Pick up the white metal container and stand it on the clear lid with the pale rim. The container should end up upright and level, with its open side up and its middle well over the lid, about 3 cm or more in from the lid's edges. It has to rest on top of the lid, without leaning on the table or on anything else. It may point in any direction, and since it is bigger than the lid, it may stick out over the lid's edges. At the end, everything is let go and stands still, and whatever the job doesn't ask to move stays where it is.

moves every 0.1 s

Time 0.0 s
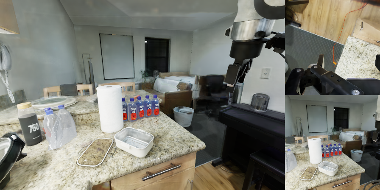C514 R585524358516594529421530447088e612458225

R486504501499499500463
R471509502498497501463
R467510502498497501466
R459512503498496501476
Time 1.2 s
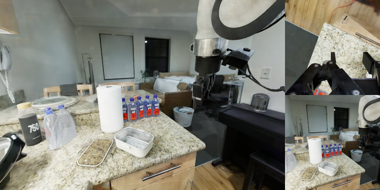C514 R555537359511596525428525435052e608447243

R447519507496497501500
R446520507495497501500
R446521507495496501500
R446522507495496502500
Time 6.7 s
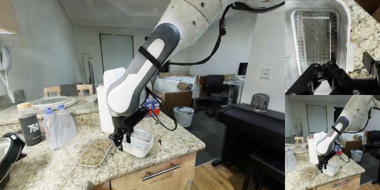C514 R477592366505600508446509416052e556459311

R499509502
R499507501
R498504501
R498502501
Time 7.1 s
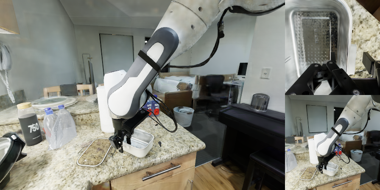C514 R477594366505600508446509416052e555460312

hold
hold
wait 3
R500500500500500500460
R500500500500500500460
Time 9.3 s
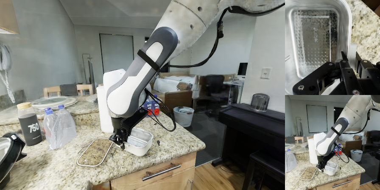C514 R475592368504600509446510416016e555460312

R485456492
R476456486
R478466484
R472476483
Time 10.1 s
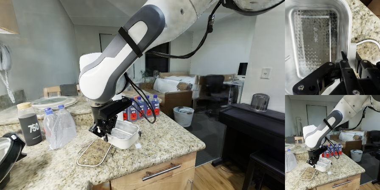C514 R457579362503599511447511416016e551461309

R457498487497501498490
R455500488497501498490
R454501489498501498490
R458502491498501498490
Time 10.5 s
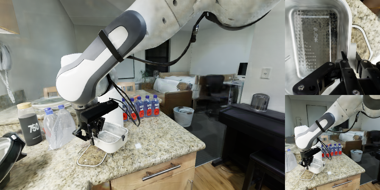C514 R444580358503600510446510416016e543468310

R463506493
R469508496
R475509498
R484505501
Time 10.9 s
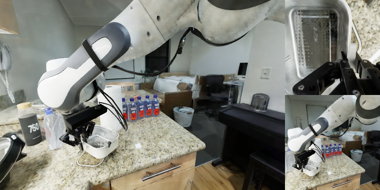C514 R435583355503600509446509416016e537475310

R491505502
R497505503
R501504503
R502501502
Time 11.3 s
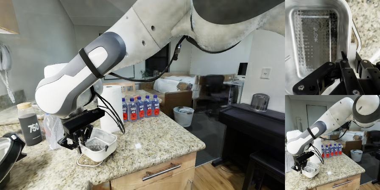C514 R433588356504600508446509416016e535479311

R502500502
R501500502
R501501501
R500502501
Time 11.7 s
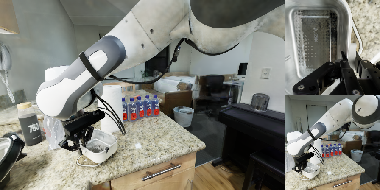C514 R433590356504600508446509416016e534480312

R499502501
hold
hold
hold
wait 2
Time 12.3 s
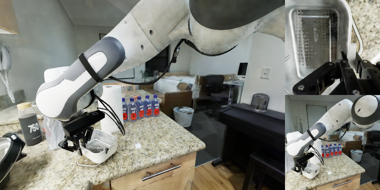C514 R433590356504600509446510416016e534481312

hold
hold
R502500500
R502500500
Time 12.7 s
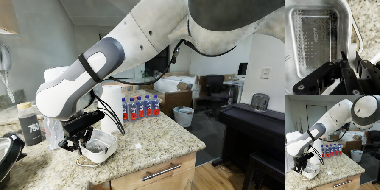C514 R432590356504600509446510417016e534481312

R502500500
R503500499500500499529
R503500499500500499529
R503500499500500499528
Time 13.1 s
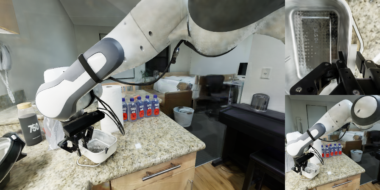C514 R433590356505600508446510417031e534481312

R501499500500500500518
R500498500500500500509
R500498500
R500498500
R500498500
R500498500
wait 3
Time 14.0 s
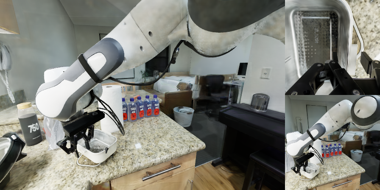C514 R433590356505600508446510417045e534481312

R499482498500500500517
R499465496500500500517
R498444494500500500540
R498429492499500501531
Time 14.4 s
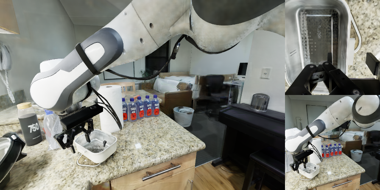C514 R432581356506599510446511417065e535479310

R499445491498500501527
R501467492498499501521
R502489494497499500511
R502502494497499500500
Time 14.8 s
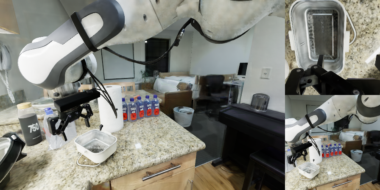C514 R432569356506599511445512417089e537474308

R501506495497499500500
R500505495497499501500
R500505496
R500503498
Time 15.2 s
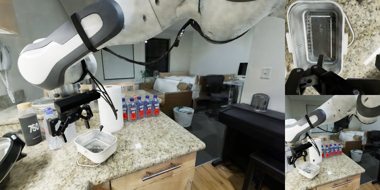C514 R432570354506599509445511417089e537474308

hold
hold
hold
hold
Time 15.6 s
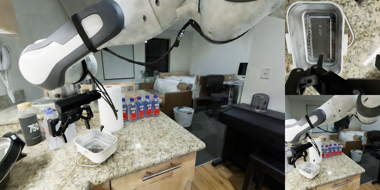C514 R432570354506599508446510417089e537474308

hold
hold
hold
hold
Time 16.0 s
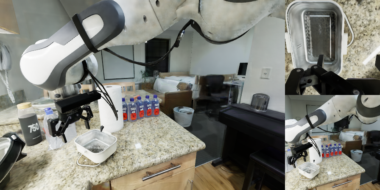C514 R432570355505600508446509417089e537474309

hold
hold
hold
hold
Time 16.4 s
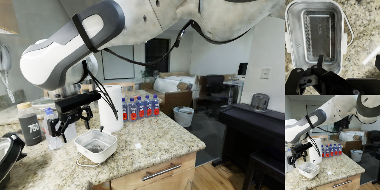C514 R431570354505600508446509417089e537474309

hold
hold
hold
hold
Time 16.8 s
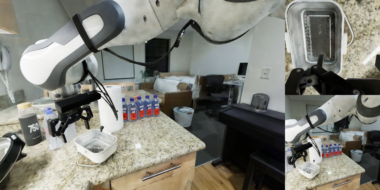C514 R431570354505600508446509417089e537474309

hold
hold
hold
hold
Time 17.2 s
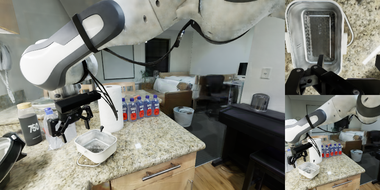C514 R431570354505600508446509417089e537474309

done
